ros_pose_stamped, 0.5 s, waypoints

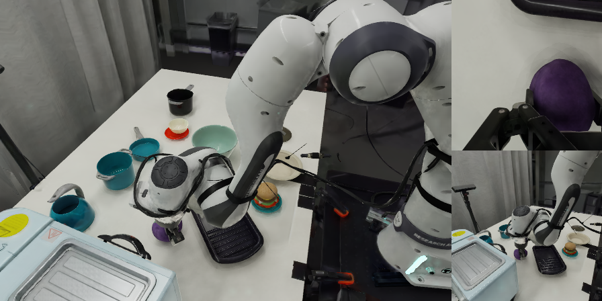R 625 91 29, 24 -22 -95, -70 63 -33, 59. Camera 327 517 751, 21 -73 -65, -96 -28 0
pose: {position: {x: 0.6246, y: 0.0905, z: 0.0287}, orientation: {x: -0.402, y: 0.900, z: -0.152, w: 0.067}}
gripper: {position: 0.0589}

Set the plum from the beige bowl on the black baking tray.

pose: {position: {x: 0.6243, y: 0.0902, z: 0.0284}, orientation: {x: -0.400, y: 0.902, z: -0.151, w: 0.064}}
gripper: {position: 0.0873}
